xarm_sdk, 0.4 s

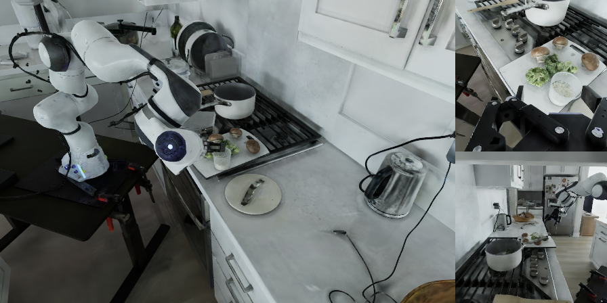R 591 -34 170, -11 81 -58, 98 17 4, 87. Camera 905 -755 744, -25 76 -61, 95 31 0
arm.set_servo_cartesian([591.1, -34.0, 170.2, 175.8, -54.4, 103.3])
arm.set_gripper_position(850)

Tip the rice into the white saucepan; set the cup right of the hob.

arm.set_servo_cartesian([616.7, -27.6, 171.1, 179.3, -56.5, 96.0])
